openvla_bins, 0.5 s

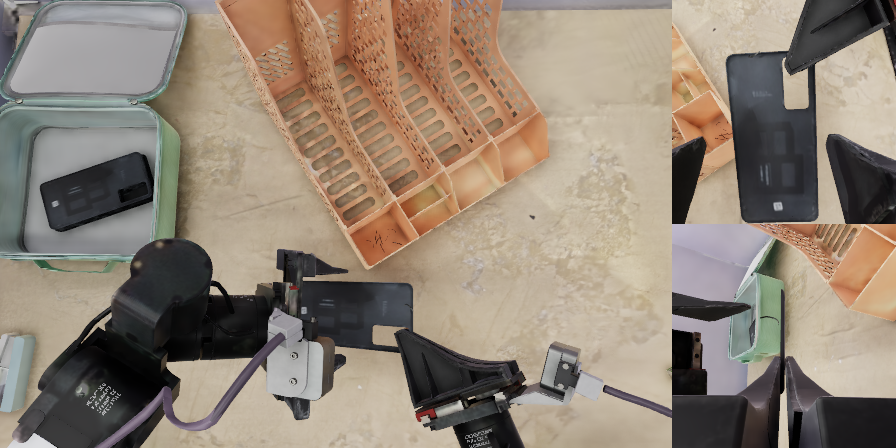R 82 122 498, -33 -88 33, 52 12 85, 3. L 4 100 491, 93 5 35, -3 100 -6, 88. Camera 713, -2 -13 -99

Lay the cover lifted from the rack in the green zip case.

128 128 128 127 128 128 0 128 129 128 128 128 128 255
